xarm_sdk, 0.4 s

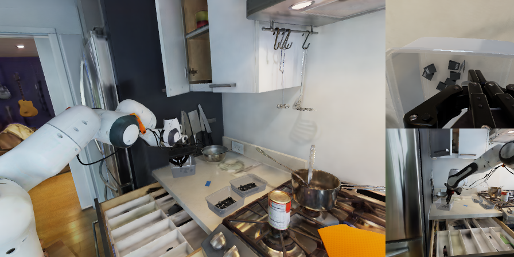R 792 195 52, 20 8 -98, -75 65 -10, 3. Camera 6 -579 580, 75 62 -25, 62 -78 -9
arm.set_servo_cartesian([792.0, 195.4, 51.9, -173.9, 11.1, -129.9])
arm.set_gripper_position(31)

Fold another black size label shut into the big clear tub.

arm.set_servo_cartesian([803.5, 184.8, 45.1, -172.7, 10.7, -131.2])
arm.set_gripper_position(0)
